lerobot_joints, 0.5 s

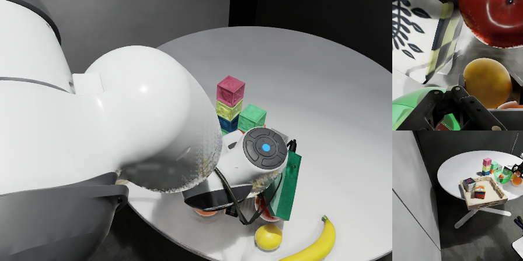R joints -53 48 30 -116 1 166 -144, 591 -182 29, 28 27 -92, -88 -31 -35, 57. Camera 162 -402 746, 54 42 -73, 62 -79 0
{"j1.pos": -52.6, "j2.pos": 47.6, "j3.pos": 30.0, "j4.pos": -116.2, "j5.pos": 1.0, "j6.pos": 166.0, "j7.pos": -144.3, "grip.pos": 64}

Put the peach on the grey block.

{"j1.pos": -59.4, "j2.pos": 38.3, "j3.pos": 35.4, "j4.pos": -121.7, "j5.pos": 2.2, "j6.pos": 161.3, "j7.pos": -143.8, "grip.pos": 19}
